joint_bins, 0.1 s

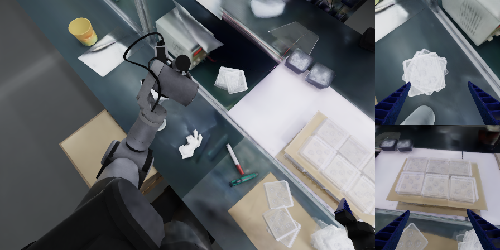R joints -10 -8 -7 -139 -15 88 -93, 433 -223 224, 80 12 -59, 15 -99 1, 103. L joints -9 25 26 -121 -3 106 55, 310 530 165, 25 55 -79, 85 -53 -10, 103. Camera 139 201 751, 18 21 -96, 74 -67 0

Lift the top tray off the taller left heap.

128 128 128 128 128 128 128 255 126 129 128 133 124 130 124 255
